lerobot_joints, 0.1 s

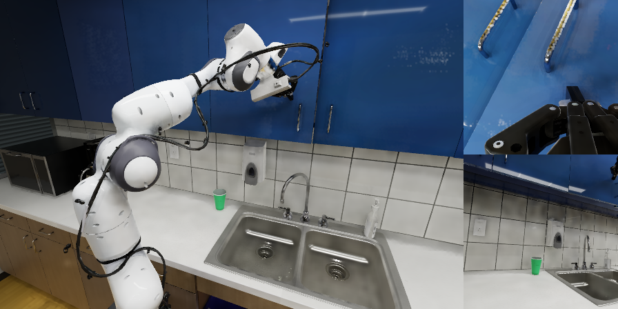R joints -31 -9 1 -82 1 129 -31, 563 -319 749, 72 -40 -56, 20 90 -39, 0. Camera -361 -432 824, 88 34 -32, 36 -93 0
{"j1.pos": -31.0, "j2.pos": -8.6, "j3.pos": 1.2, "j4.pos": -81.6, "j5.pos": 0.6, "j6.pos": 128.7, "j7.pos": -30.8, "grip.pos": 0}

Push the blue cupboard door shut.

{"j1.pos": -30.9, "j2.pos": -5.8, "j3.pos": 1.2, "j4.pos": -76.6, "j5.pos": 1.3, "j6.pos": 127.1, "j7.pos": -30.3, "grip.pos": 0}
